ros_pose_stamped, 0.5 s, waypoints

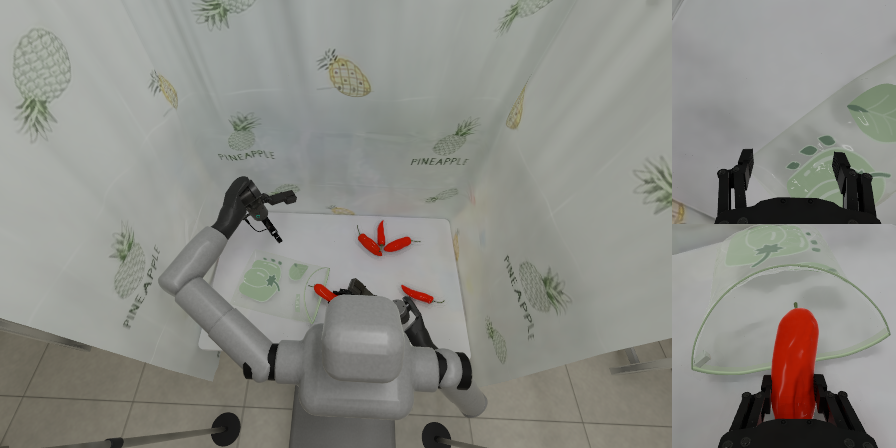R 269 61 63, 29 85 -43, 93 -36 -8, 38. L 480 297 162, 1 -19 -98, -81 -58 10, 72. Camera -104 46 1236, 51 2 -86, 4 -100 1
right_pose: {position: {x: 0.2685, y: 0.0613, z: 0.0629}, orientation: {x: -0.709, y: -0.461, z: -0.421, w: 0.329}}
right_gripper: {position: 0.0381}
left_pose: {position: {x: 0.4805, y: 0.2969, z: 0.1624}, orientation: {x: 0.889, y: -0.449, z: 0.049, w: 0.083}}
left_gripper: {position: 0.0717}

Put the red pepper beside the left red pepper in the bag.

right_pose: {position: {x: 0.2980, y: 0.1849, z: 0.0356}, orientation: {x: -0.681, y: -0.522, z: -0.384, w: 0.341}}
right_gripper: {position: 0.0225}
left_pose: {position: {x: 0.4803, y: 0.2971, z: 0.1622}, orientation: {x: 0.889, y: -0.448, z: 0.048, w: 0.083}}
left_gripper: {position: 0.0724}
